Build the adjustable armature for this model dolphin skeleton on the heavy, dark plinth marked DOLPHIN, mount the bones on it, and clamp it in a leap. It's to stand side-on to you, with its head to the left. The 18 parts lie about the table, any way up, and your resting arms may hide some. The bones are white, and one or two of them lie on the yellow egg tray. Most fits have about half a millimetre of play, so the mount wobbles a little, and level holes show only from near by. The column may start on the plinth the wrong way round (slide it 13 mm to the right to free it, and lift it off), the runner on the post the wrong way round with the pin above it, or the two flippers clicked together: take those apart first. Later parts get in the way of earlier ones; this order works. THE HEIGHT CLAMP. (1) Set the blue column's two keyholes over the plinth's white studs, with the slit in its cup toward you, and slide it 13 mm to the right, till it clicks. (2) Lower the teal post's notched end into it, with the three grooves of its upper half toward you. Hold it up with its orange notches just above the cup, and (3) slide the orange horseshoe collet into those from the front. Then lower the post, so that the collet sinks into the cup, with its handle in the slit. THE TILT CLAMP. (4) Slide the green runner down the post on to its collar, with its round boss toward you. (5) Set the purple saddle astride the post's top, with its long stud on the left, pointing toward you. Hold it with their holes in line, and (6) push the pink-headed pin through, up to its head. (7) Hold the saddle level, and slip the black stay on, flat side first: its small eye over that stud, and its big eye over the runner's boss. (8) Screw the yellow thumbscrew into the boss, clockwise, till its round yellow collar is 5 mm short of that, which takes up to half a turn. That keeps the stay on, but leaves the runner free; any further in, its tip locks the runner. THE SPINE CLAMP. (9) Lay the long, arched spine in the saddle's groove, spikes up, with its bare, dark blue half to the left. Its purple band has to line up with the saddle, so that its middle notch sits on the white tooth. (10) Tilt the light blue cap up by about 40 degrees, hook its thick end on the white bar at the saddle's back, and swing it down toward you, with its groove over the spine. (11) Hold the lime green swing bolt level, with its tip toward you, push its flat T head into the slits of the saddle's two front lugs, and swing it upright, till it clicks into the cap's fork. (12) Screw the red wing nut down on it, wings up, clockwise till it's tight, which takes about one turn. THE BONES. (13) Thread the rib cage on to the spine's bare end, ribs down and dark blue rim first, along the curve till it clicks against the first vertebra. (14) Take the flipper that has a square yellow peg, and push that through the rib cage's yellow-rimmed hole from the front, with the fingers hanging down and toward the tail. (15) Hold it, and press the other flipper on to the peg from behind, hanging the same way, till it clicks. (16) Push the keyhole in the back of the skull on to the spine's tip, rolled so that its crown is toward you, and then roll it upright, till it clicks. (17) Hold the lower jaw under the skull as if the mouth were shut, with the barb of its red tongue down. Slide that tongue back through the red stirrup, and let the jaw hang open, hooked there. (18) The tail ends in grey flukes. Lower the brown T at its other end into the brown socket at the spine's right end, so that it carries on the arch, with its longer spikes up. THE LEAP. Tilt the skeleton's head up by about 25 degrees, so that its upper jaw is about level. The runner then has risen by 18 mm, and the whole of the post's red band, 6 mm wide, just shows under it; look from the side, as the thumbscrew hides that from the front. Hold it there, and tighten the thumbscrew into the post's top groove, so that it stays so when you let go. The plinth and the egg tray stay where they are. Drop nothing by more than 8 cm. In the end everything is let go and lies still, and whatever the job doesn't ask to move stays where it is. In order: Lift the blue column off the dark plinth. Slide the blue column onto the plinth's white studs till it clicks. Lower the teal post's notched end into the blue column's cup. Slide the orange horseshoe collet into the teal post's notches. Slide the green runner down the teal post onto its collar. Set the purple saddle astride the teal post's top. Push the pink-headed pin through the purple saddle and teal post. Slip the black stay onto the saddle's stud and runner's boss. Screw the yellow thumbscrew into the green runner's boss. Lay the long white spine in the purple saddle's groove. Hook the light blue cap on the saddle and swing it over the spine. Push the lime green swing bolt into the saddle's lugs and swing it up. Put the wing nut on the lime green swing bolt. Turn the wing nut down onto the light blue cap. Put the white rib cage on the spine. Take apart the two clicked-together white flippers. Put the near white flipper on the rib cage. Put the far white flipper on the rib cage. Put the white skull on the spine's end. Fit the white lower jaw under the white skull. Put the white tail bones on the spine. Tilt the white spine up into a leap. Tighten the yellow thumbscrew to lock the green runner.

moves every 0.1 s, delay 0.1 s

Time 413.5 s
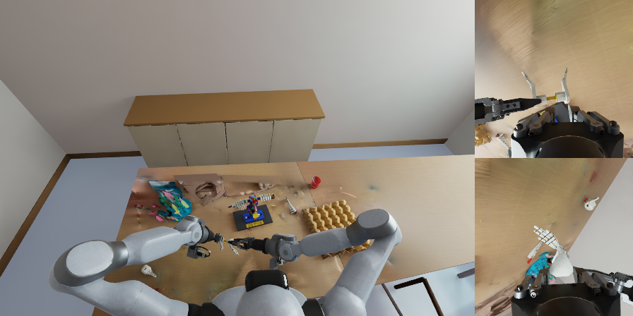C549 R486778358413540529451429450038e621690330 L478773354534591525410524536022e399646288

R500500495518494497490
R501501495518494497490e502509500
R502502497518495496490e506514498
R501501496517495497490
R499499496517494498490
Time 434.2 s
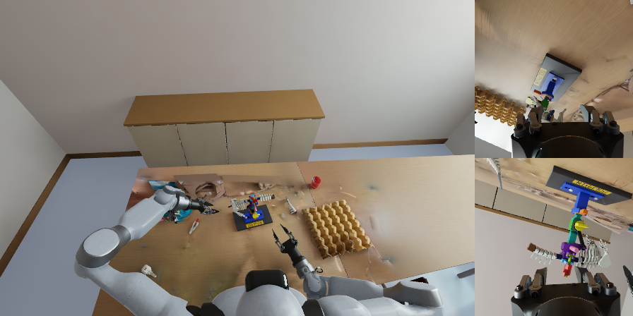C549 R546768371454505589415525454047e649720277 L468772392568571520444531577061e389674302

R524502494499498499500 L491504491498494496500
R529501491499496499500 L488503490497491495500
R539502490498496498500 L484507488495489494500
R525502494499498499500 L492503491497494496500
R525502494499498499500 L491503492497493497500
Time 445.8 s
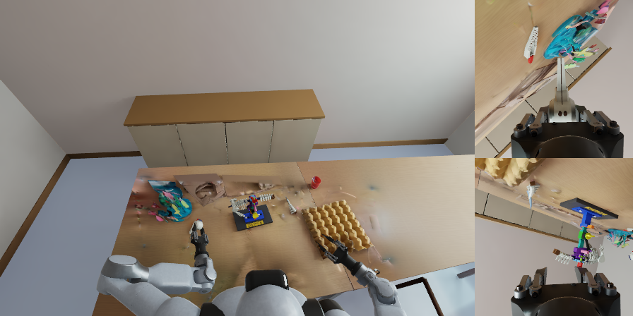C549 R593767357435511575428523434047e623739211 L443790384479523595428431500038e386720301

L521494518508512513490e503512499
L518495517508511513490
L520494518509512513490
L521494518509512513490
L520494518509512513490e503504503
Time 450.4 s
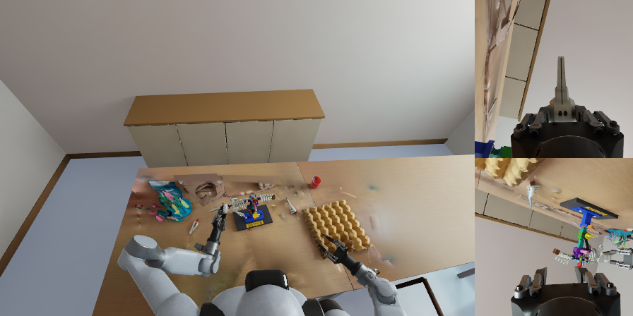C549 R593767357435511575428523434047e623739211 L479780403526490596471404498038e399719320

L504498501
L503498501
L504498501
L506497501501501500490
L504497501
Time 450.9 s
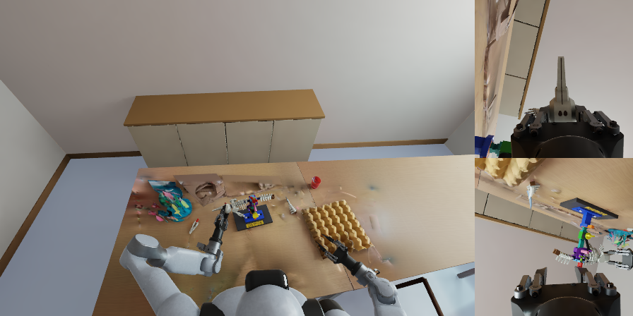C549 R593767357435511575428523434047e623739211 L481779403527490596471404498038e400720321

L501499501
L499501501
L498502501
L498502501
hold
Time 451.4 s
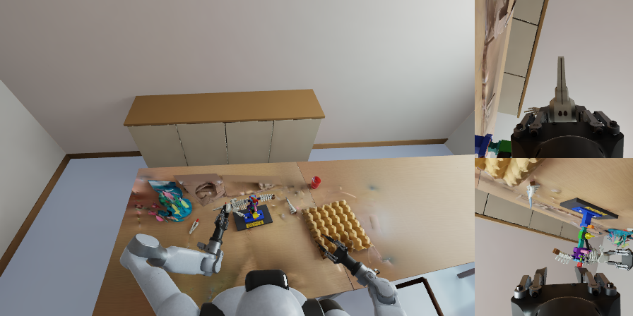C549 R593767357435511575428523434047e623739211 L482779404527489596471404497038e400719321

hold
hold
L500501500492502499490
L501501500484505498490
L502499498481507496490
L503499497482507496490
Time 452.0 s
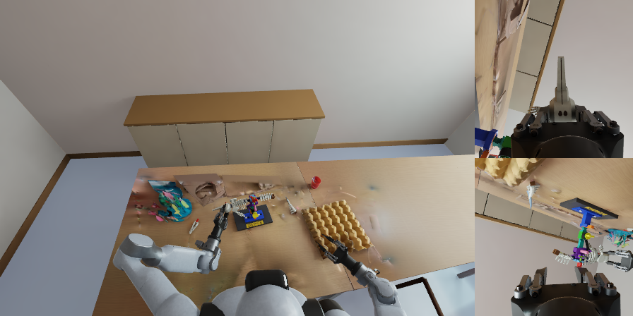C549 R593767357435511575428523434047e623739211 L482780404533505594468407516038e395710317

L503499497482506496490e491458491
L502498498482506496490e493459491
L502498498483507497490
L502498498483507496490
L502498498482507496490
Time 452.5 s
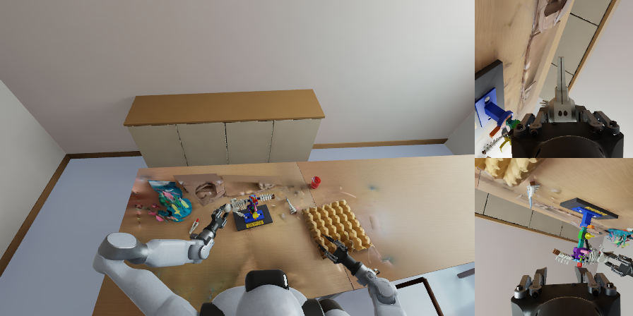C549 R593767357435511575428523434047e623739211 L482781402543530585466418546038e390694311

L501497498483507496490
L501497499483506496490
L500498500483506496490
L501497501483506496490
L500497501483506496490
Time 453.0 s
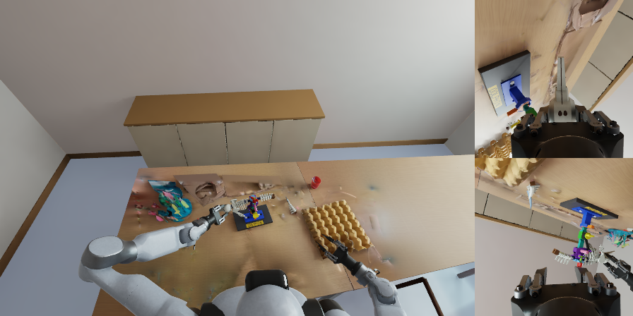C549 R593767357435511575428523434047e623739211 L483781399555552565468441574038e387685304

L500496502484506496490
L499497502484506496490
L499497503484506496490
L499496504483506496490e514490517
L499496504483506497490e516492520
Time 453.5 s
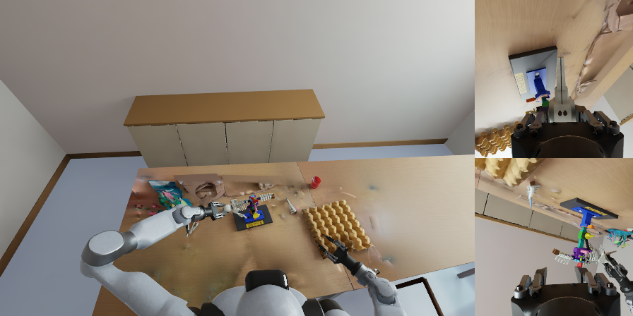C549 R593767357435511575428523434047e623739211 L484781397566565539474471592038e390681307

L498497505484506497490
L498499505484505496490
L497500505483505496490
L497499505490503498490
L497499507
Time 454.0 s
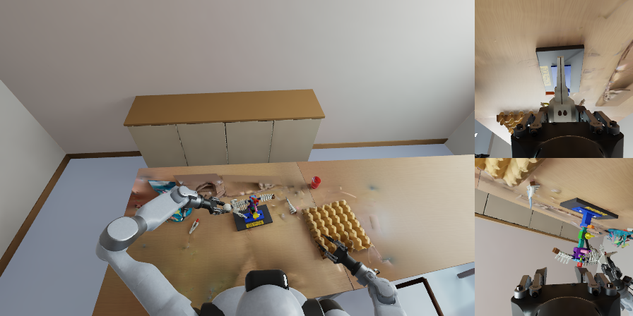C549 R593767357435511575428523434047e623739211 L484779396573568511484502599038e397680317

L499499502
hold
hold
L501499501500500500514
L501499501500500500510
L500500500500500500509
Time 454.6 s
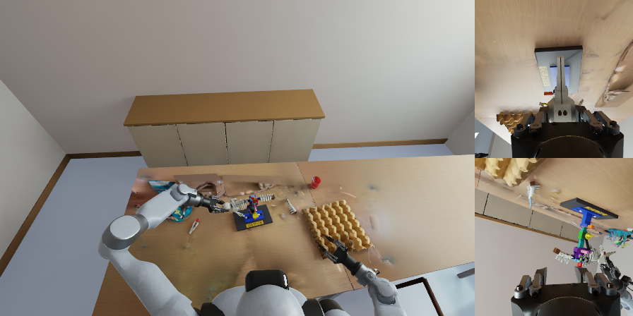C549 R593767357435511575428523434047e623739211 L483779397573568510484503599042e398680318

L500501500
L500501500
hold
L500500499
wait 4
L491493498
L483485497
L478482498501498500493
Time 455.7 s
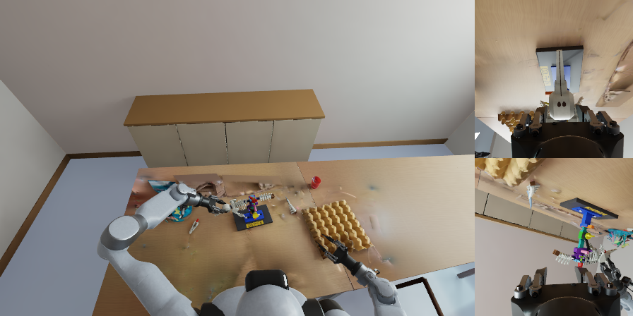C549 R593767357435511575428523434047e623739211 L481777396573568509484503599047e397680317

L478484497501498500493
L475501494500493500495
L473516495501488499500
L479519491500490499500
L480519491500490499500
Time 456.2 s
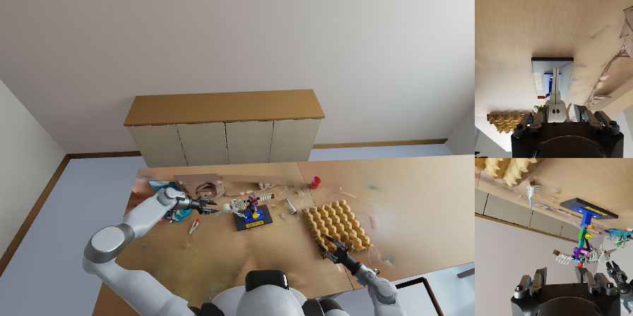C549 R593767357435511575428523434047e623739211 L469777395571567519473501596041e390680307

L478520493501487499500
L477522491500488499500
L479521491500489499500
L476522493500487499500
L478523491500488499500
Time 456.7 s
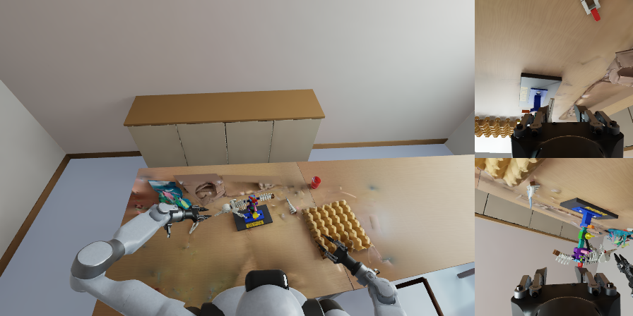C549 R593767357435511575428523434047e623739211 L458787393566566536452500588041e383685296

L478523491500488499500
L477523491500487498500
L478522491500488498500
L478522491500488499500
L476522493501487499500
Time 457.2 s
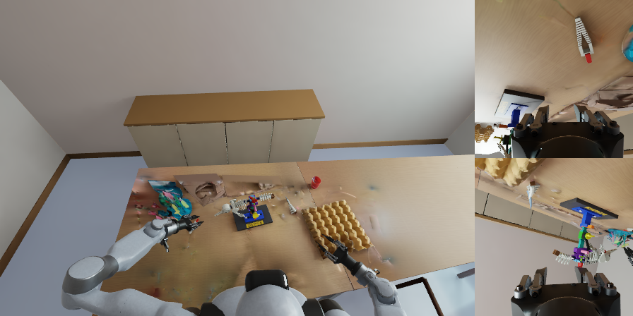C549 R593767357435511575428523434047e623739211 L446798391557565550434500575041e378690287

L478522492500488499500
L479523491500488499500
L480520493500489499500
L481520491499490499500e499503498
L486513495500493499500
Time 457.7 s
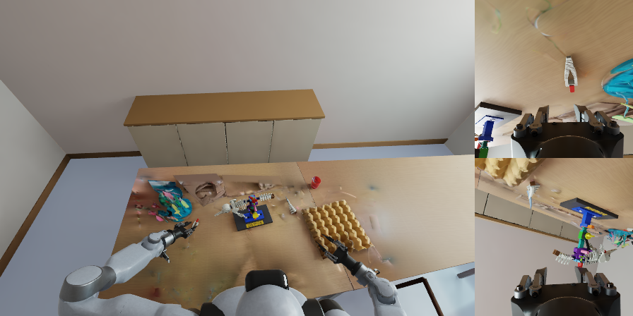C549 R593767357435511575428523434047e623739211 L434808389546564562419500559041e376694282

L493513499500495500500
L497512505501496500500
L499511505
L498509505500498500500
L497507505
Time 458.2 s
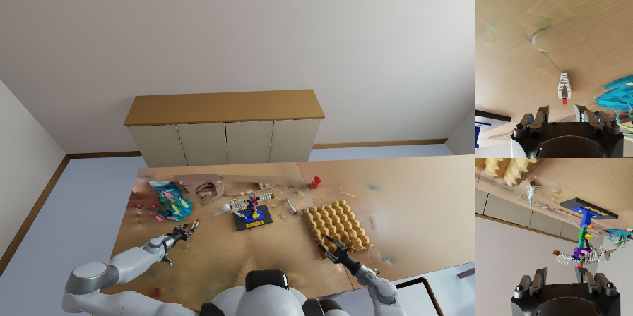C549 R593767357435511575428523434047e623739211 L432814389541563566415501553041e377695286

L499506504
L498506504500498500500
L498505504
L499505503
L498503503
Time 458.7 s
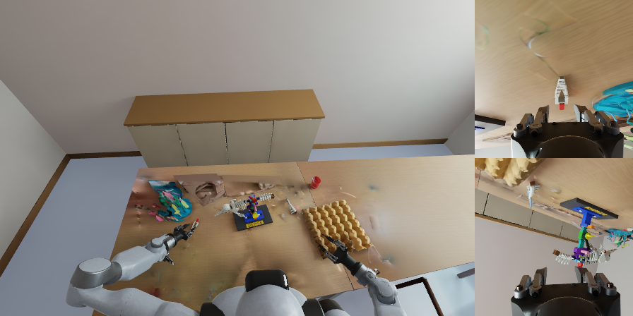C549 R593767357435511575428523434047e623739211 L431817391540563567414501551041e379696290

L499501502
hold
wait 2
L503505506501499500500
L506510510
L505509507
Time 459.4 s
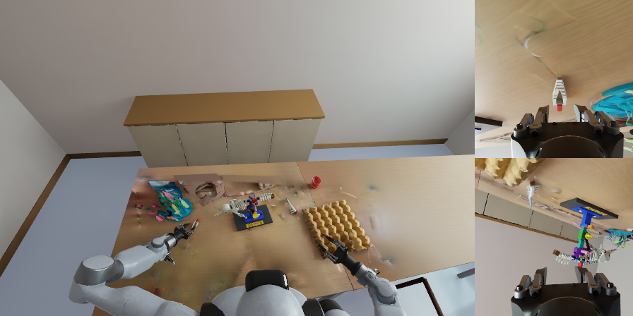C549 R593767357435511575428523434047e623739211 L432818393539563567413501550041e380697292

L502508507
L502507508
L504506507
L501504504
L501504503
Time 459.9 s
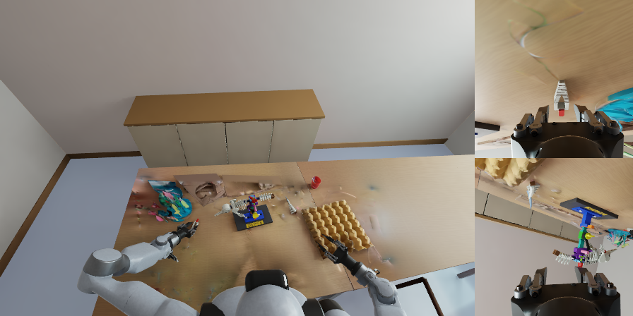C549 R593767357435511575428523434047e623739211 L434822396539563567413501550041e382699299

L501504504
L502503505
L501503505
L502504505
L501503503
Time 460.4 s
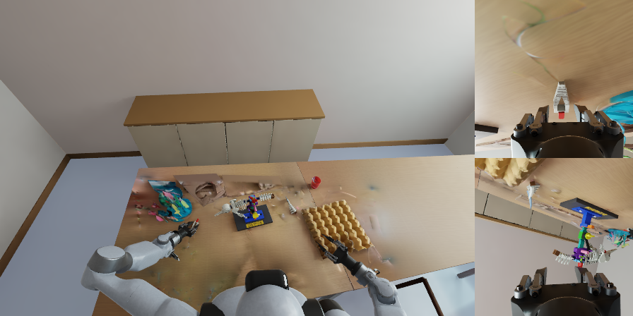C549 R593767357435511575428523434047e623739211 L435824398539563567413501550041e383700301

L500501502500500501460
L499500501500500501460
L500500500500500500471
L500500500500500500477
L500500500500500500477
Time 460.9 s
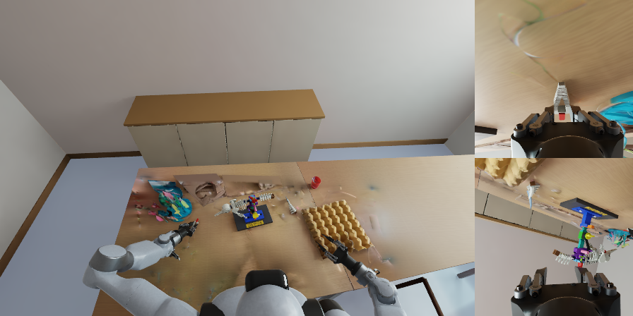C549 R593767357435511575428523434047e623739211 L435824399539563567413500550024e384700302

L500500500500500500477
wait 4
L500489500
L500477500
L504471501501502499490
L508473500501504498490
L517479499502510497490
L524482500503515496490
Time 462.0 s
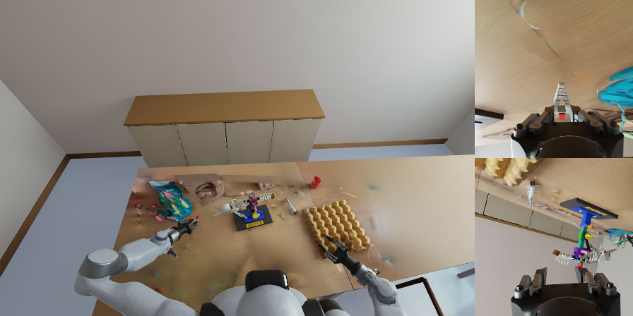C549 R593767357435511575428523434047e623739211 L437814398544562566416501555024e382696297

L525484501503517496490
L526483503504517496490
L526484503504517496490
L526486501503517496490
L526486501503517496490
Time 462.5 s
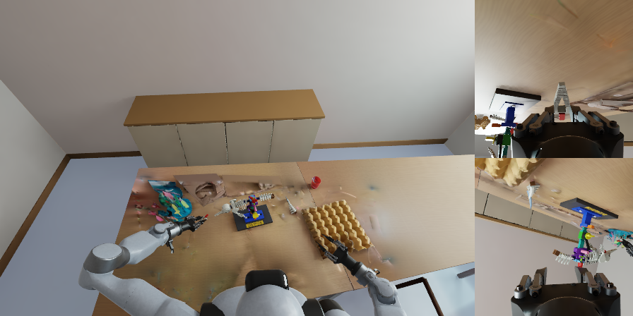C549 R593767357435511575428523434047e623739211 L452805396567554551438504578024e384696302

L527485501504518496490
L526486502504518496490
L526486502503517496490
L525487502503516497490
L522488502503515497490e510515514
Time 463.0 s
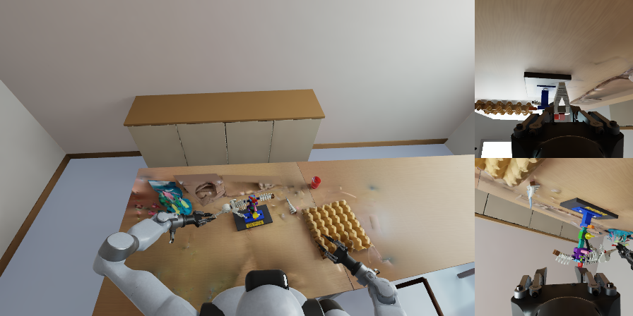C549 R593767357435511575428523434047e623739211 L466798395584546528467503594024e390698312

L515491503503511497490e506516508
L515482505502507497490
L520472504502507498490
L515477504502505499490
L507490502
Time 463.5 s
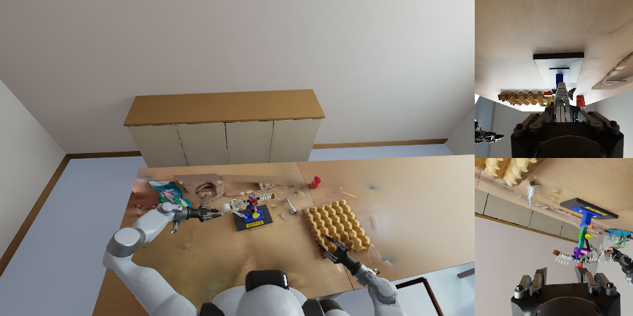C549 R593767357435511575428523434047e623739211 L475789395590541515484501599024e393701316

hold
hold
hold
L503499500500499501490
L505499500500498502490
